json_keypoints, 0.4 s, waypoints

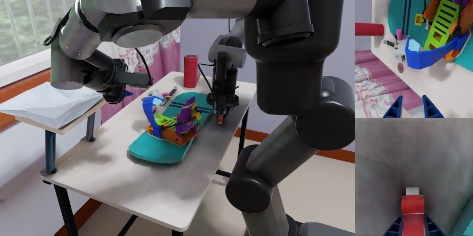R 193 -197 18, 4 -19 -98, 98 22 0, 19. L 393 137 239, -3 -81 -58, -17 58 -80, 20. Camera -64 816 601, 35 -79 -50, -91 -41 0
{"right": {"points": [187.8, -174.8, 136.1, 174.1, -201.5, 18.2, 212.1, -193.1, 18.4]}, "left": {"points": [397.3, 235.1, 308.6, 389.9, 148.9, 223.0, 396.8, 126.1, 254.6]}}

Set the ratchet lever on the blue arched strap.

{"right": {"points": [185.7, -178.9, 180.8, 195.8, -186.3, 61.0, 214.5, -180.0, 63.9]}, "left": {"points": [371.7, 134.6, 400.6, 366.4, 77.1, 293.6, 375.2, 46.9, 316.4]}}
